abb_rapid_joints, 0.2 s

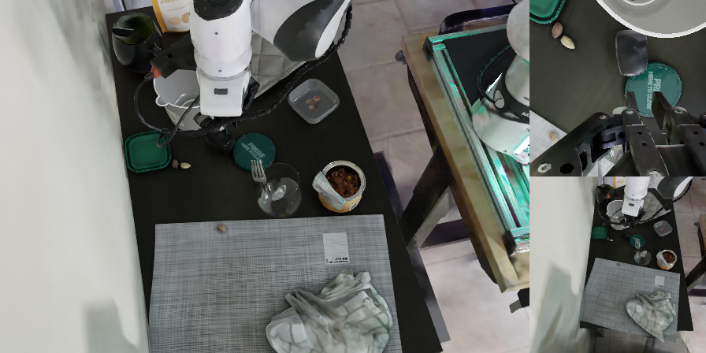R joints 102 -65 -97 -119 -74 107 -84, 561 -57 120, 0 -1 -100, -86 -51 0, 22. Camera 607 496 1039, -9 -42 -90, -98 20 0
MoveAbsJ [102.2,-65.5,-96.7,-119.1,-73.7,107.3,-83.5], vmax, fine, tool0;
g_MoveTo 21.7;

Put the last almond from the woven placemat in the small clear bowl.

MoveAbsJ [114.5,-68.7,-99.5,-108.2,-72.2,104.0,-100.7], vmax, fine, tool0;
g_MoveTo 27.2;
